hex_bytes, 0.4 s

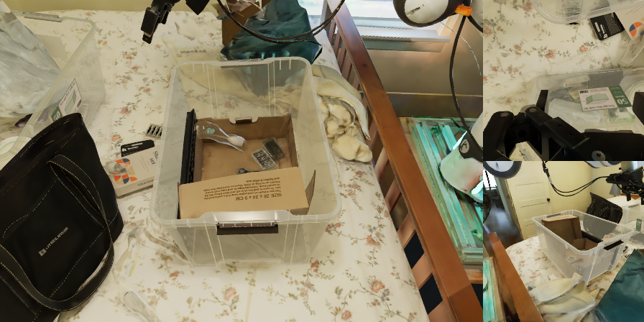R -220 530 878, -39 92 10, -26 0 -96, 87. Camera 908, 0 76 65, 100 0 0

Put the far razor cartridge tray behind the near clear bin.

7FD80581D7F57EB803000
